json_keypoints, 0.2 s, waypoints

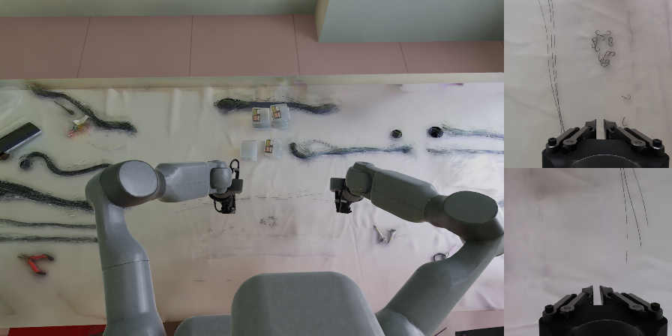R 462 -331 59, 0 0 -100, 99 -12 0, 12. L 465 53 66, -4 -19 -98, -99 11 2, 13. Camera 58 22 1312, 42 -3 -91, -3 -100 2
{"right": {"points": [462.0, -330.9, 179.2, 445.9, -328.7, 59.2, 478.0, -332.6, 59.2]}, "left": {"points": [470.1, 76.5, 183.3, 449.0, 55.1, 66.0, 481.4, 51.7, 65.3]}}

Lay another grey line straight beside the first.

{"right": {"points": [504.8, -330.0, 180.5, 489.4, -328.4, 60.4, 522.1, -332.6, 60.6]}, "left": {"points": [517.7, 53.4, 187.2, 498.3, 31.1, 69.7, 531.1, 27.2, 69.7]}}
